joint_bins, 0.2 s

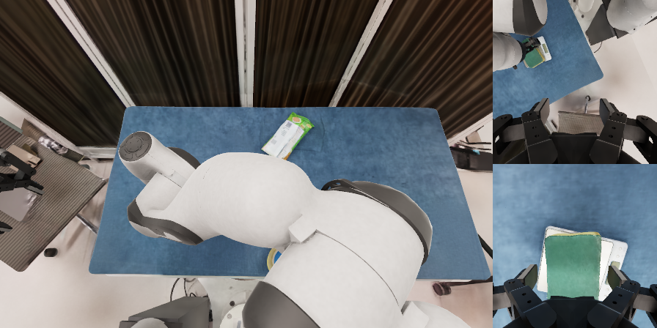R joints 30 34 18 -110 -17 141 101, 422 212 55, 1 -1 -100, -100 -6 -1, 85. L joints 12 -47 6 -139 5 92 88, 281 358 432, 0 0 -100, -89 46 0, 60. Camera 194 -12 846, 38 2 -92, 3 -100 0

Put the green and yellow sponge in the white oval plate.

128 128 128 128 128 128 128 255 128 128 128 128 128 128 128 181
